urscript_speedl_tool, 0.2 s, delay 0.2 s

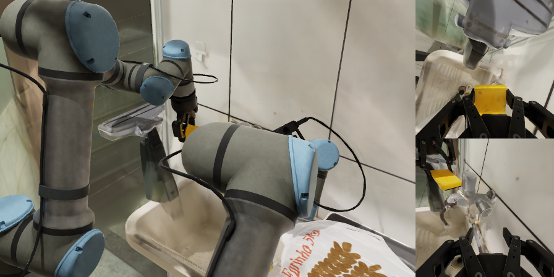R 203 727 1131, -21 53 82, 87 -27 40, 72. L -63 706 1240, 6 97 25, 35 -25 90, 69. Camera 1163, 0 51 86, 100 0 0

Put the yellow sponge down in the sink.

speedl(in_tool([0.000, 0.000, 0.000, 0.00, 0.00, 0.00]), a=5) # right
rq_move(44) # right
speedl(in_tool([-0.042, -0.472, 0.292, 0.34, 0.34, -0.59]), a=5) # left
rq_move(96) # left
